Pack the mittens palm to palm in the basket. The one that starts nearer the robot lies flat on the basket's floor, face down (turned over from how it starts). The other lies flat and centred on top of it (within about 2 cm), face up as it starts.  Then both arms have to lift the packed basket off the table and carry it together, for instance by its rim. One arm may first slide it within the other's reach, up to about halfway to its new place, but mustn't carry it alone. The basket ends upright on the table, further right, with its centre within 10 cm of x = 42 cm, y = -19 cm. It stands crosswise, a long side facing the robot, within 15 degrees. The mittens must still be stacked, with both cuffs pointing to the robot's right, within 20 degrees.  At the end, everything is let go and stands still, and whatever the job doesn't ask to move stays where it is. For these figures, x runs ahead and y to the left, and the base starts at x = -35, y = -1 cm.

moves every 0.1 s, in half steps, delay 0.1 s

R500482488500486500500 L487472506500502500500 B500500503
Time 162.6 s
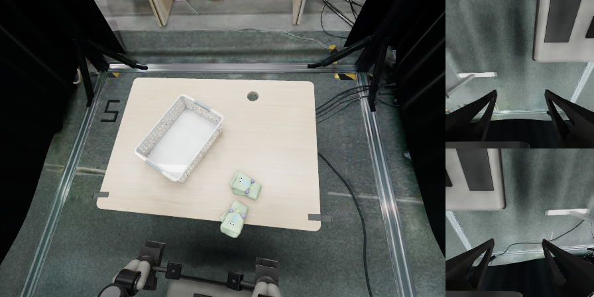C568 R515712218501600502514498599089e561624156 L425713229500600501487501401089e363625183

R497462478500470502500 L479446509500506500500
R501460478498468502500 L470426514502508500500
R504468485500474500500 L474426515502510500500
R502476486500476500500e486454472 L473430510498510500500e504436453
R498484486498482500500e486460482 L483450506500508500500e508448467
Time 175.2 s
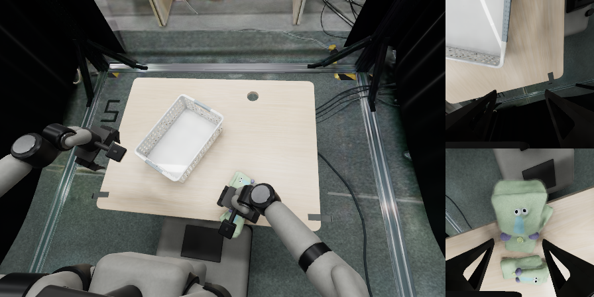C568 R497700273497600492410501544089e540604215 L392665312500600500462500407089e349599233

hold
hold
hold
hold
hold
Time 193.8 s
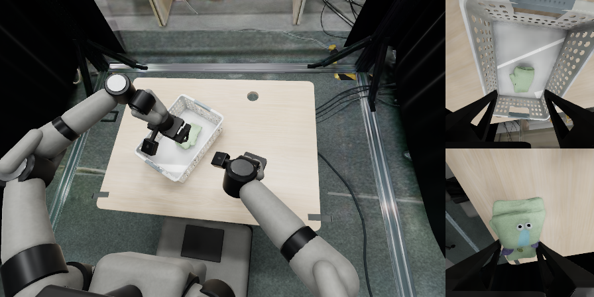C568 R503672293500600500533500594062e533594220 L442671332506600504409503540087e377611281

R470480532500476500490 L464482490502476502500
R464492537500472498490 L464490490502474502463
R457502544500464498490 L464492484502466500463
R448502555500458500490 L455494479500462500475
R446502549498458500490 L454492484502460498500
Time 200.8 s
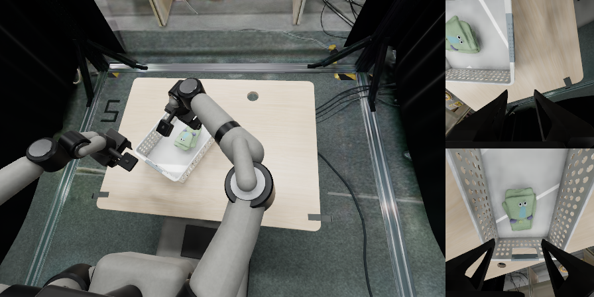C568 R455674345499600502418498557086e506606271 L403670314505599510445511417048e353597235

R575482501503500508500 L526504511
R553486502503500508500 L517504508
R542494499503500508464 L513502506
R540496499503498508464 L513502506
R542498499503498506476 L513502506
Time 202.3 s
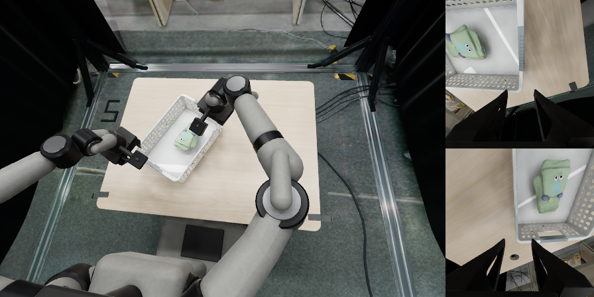C568 R480672345492600505418491557049e518606263 L410671316505599509444511418048e354597240

R506496501 L504500503
R502496500 L504500503
R500496500 L502500504
R500496500 L502500504
R498496500
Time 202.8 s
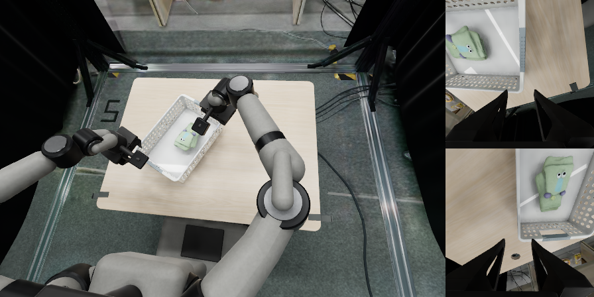C568 R481672345492600505418491557049e518606263 L410671316506599509444511418048e354597241

R498496500
hold
hold
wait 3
R494524503502500502500 L498524502
R491542505 L497544504500498500500
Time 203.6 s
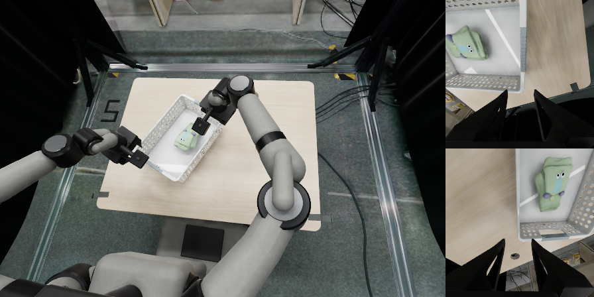C568 R480672346491599507418488556049e519607263 L411672317507599510444512418048e355597242

R494550503500500502500 L492552503
R498548498 L492544501
R496538499 L494532503
R496532499 L496528501
R496528499 L496524499
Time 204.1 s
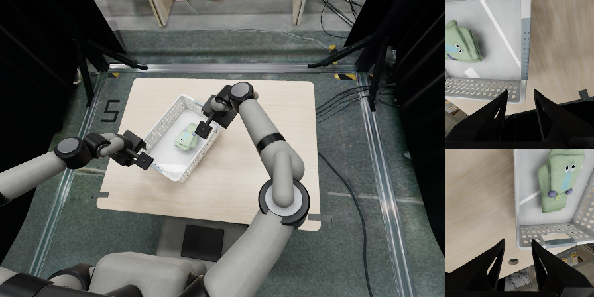C568 R480681347489599508418487556049e519610265 L410682317507599509445512418049e355599245

R496524499 L494520501
R498520498 L494516501
R500516498 L494512499
R500518498 L496512499
R500518498 L496512501
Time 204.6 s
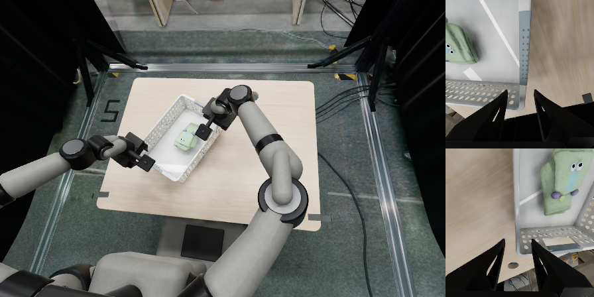C568 R480684347489599508418487556049e519611265 L410684317507599510445512418049e355600247

R500518498 L496516499
R500516498 L494512499
R500512498 L496508499
R500508498 L496504501
R502508498 L496504501
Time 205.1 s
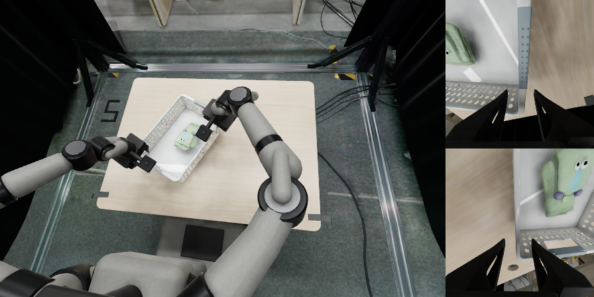C568 R480685347489599508418487556049e519612266 L410686317507599509445512418049e355600247

R500508498 L496502501
R502508498 L494502501
R500504498 L496502499
hold
hold
hold
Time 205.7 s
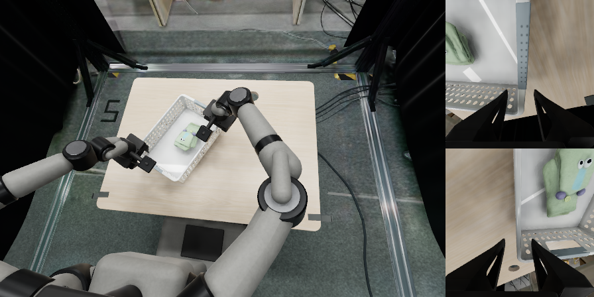C568 R480686347490599507418487556049e519612266 L410687317506599509444511418049e355600247

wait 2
R500500500500500500460 L500500500500500500460
R500500500500500500460 L500500500500500500460
R500500500500500500465 L500500500500500500465
R500500500500500500486 L500500500500500500485
R500500500500500500495 L500500500500500500491
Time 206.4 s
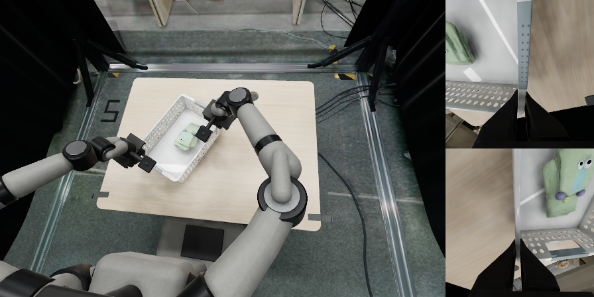C568 R480686347490599508418487556007e519611266 L410687317506599510444511418010e355600247

R502500500500500500495 L500500500500500500491
R500500500500500500495 L500500500500500500491
R500492500 L500492498
R500486500 L502486500
R504472499 L504472499
R504460498 L506460501
R515450490500506500495 L513450506500506498491
R528446482500512500495 L521450509502512498491
R543456470500516502495 L536460512502518498491
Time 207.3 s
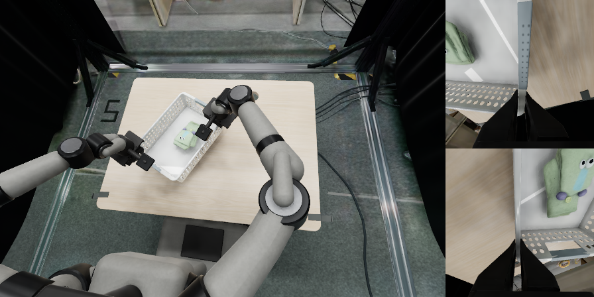C568 R483680345491599507420489559007e521608262 L411680318506599509442511420010e355599247

R554468463500520502495 L542472515500520500491
R543478472500516502495 L532482512500514500491
R543486472502516502495 L534490514500516500491
R550490465502520502495 L540496515500520500491
R557490456502524502495 L549496520500524498491
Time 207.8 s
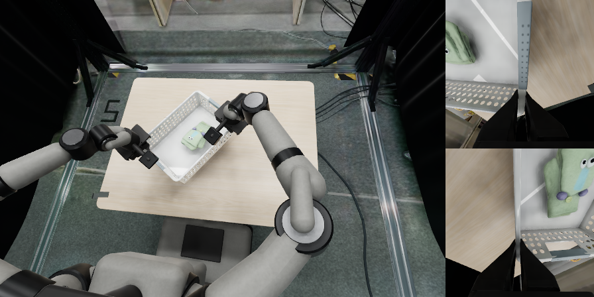C568 R494677336492599508429489570007e527602251 L420676320508599508430511429010e358599252

R561486458502526502495 L555494521502526498491
R559486458502526502495 L555494523502524500491
R559488456502526502495 L557494523500524500491
R539490471502518502495 L538496515500518500491
R537488471502516502495 L540496515500518500491
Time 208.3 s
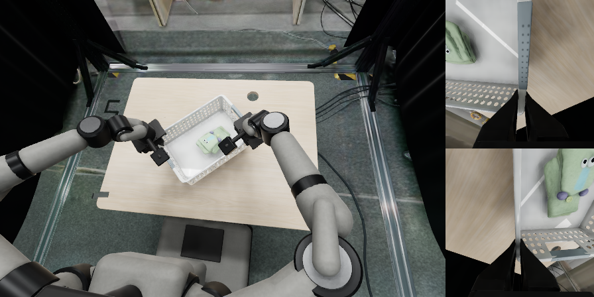C568 R509677325495599509445489583006e532599238 L433676325510599506417512445010e363601262

R546490464502522502495 L553496518500522500491
R557490454502526502495e520496435 L564496524502526500491
R559490454502528502495e518498433 L569498522502528500491
R558492450502528500495 L571498521500528500491
R553492455502526500495 L569500520498526500491
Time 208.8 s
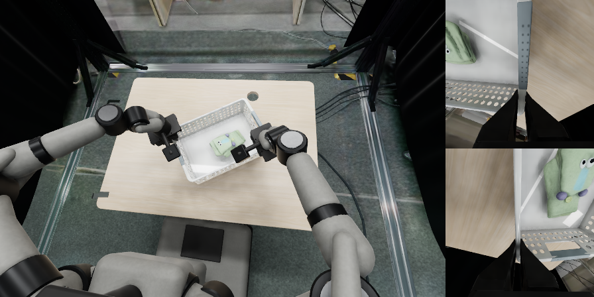C568 R520677315496599511463489592006e535598225 L446676330511599505408512463010e371605273

R551490457502526502495 L571498519500526500491
R549488458502526502495 L573498519500526500491
R549490456502526502495 L573498519500526500491
R547490458502526502495 L575500517500526500491
R543490460502526502495 L575500517500526500491
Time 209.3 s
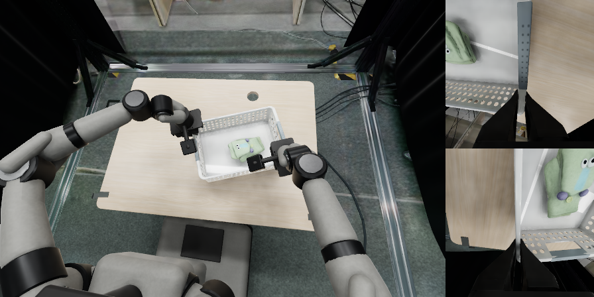C568 R533677304499599512484488598006e536598212 L463676335511599503402512484010e384612284

R538490465502524500495 L568500514498522500491
R538494465500524500495 L568506512498522500491
R534500467500522502495 L564510512500522500491
R521500477500514502495 L543508509500514502491
R514508484500510502495 L533516504500510502491
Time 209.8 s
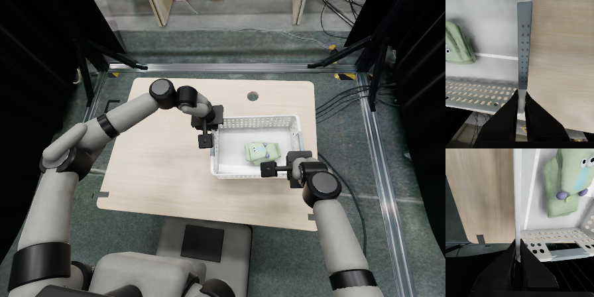C568 R542678295501599511502489599006e536599204 L479677338512599500401512502010e399618290

R511512489502508500495 L531520504500510500491
R507510493502506500495 L519518506500506500491e534500502
R504514498 L508520501e522494499
R500514502 L504518501
R501512506 L504514503
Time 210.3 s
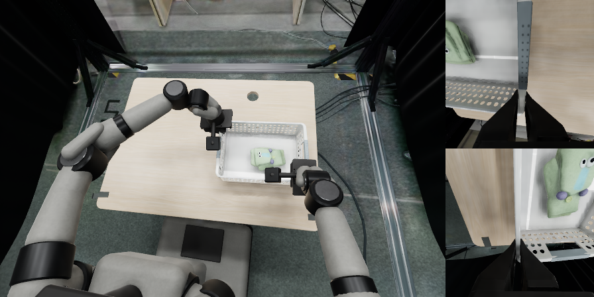C568 R543683292501599511507489599006e536599203 L483683338511599500401511507010e405621292

R501506506 L501510504
R501504504 L499510504
R502504504 L499512504
R502506504 L499514504
R501506504 L497514504
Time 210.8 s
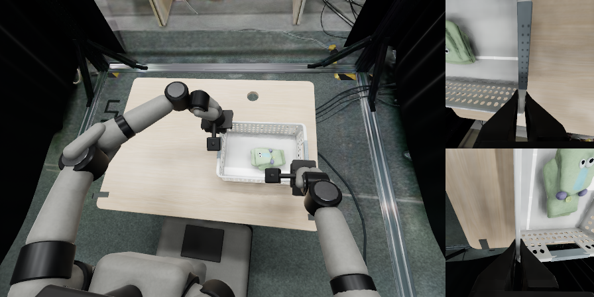C568 R543685292501599511507489599006e536600203 L483685338511599500401511507010e406621292

R501504504 L497512504
R502504504 L499508504
R502504504 L497510504
R501504504 L497510504
R498504502 L498508502
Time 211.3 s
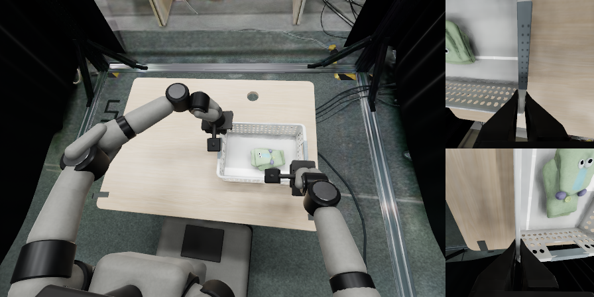C568 R544686293501599512507488599006e536600204 L483686339511599500401511507010e406622292

L496506502
L498506502
L498506502
L498506500
L498504500
hold
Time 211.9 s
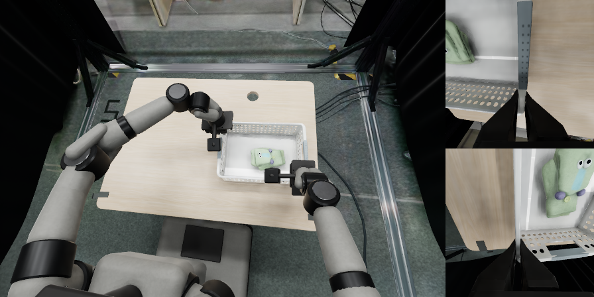C568 R544686293502599513507487599006e536600204 L483686339511599500401511507010e406622292

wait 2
R500502498500502502540 L498502500500502500540
R500502498500502502540 L498502500500502500540
R502500498498502500536 L500498498500502500533
R501492504502500500516 L504490499500502500513
R499492504502500500505 L504490499
R500494502 L504494499
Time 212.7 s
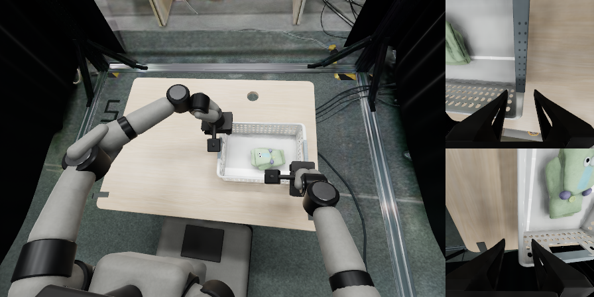C568 R544688292501599512507488599049e536600204 L482688339510599500401510507049e406623292

L502494500
L502496500
R498468500 L502466500
R500438502 L502438500
R501406504 L500406502
R500394502 L498394502
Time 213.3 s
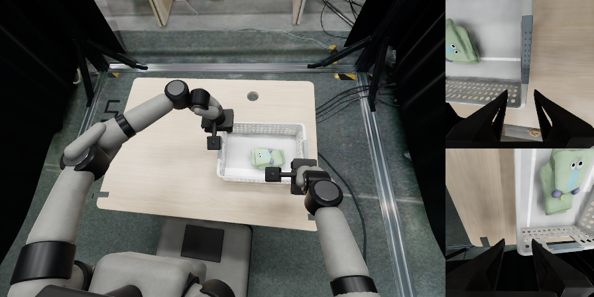C568 R544678293502599512508488599049e535599202 L484678338511599498401511508049e407620291

R500426500 L496426502
R500460502 L493460507
R499490496 L492490503e507478491
R498498496 L492500503e507482491
R498502496
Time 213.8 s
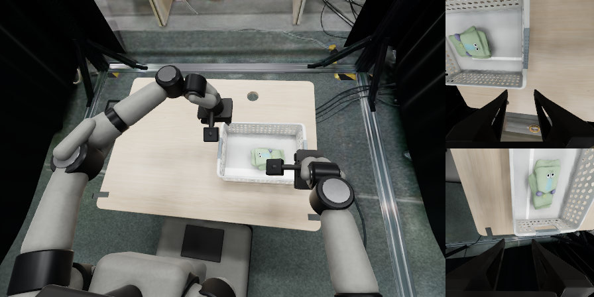C568 R543667294502599513508487599049e534598198 L482669339509600499401509507049e408613290

L504494499
L502496500
hold
hold
hold
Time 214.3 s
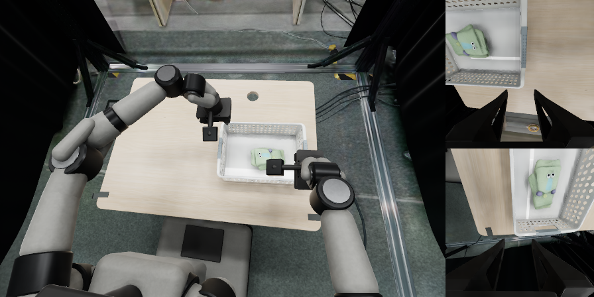C568 R543667294502599513508487599049e534598198 L482668339510600499401510507049e408612289

hold
hold
hold
hold
hold
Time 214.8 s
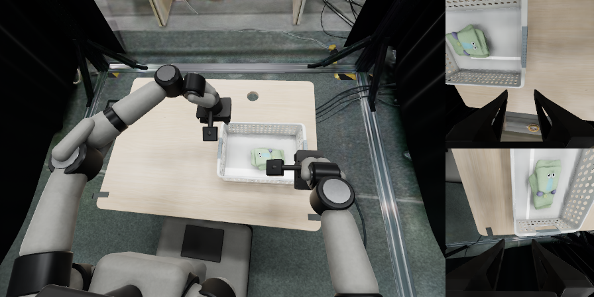C568 R543667293502599513508487599049e534598198 L482668339510600499401510507049e408612289

hold
hold
hold
hold
hold
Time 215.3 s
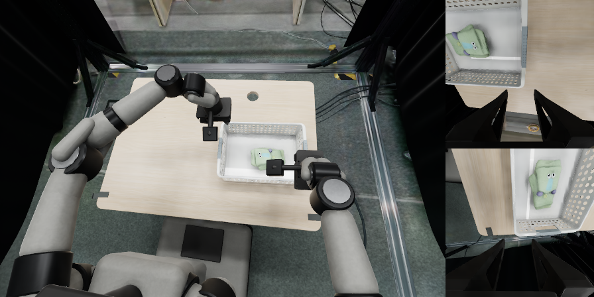C568 R543667293502599513508487599049e534598198 L482668339510600499401510507049e408612289

done
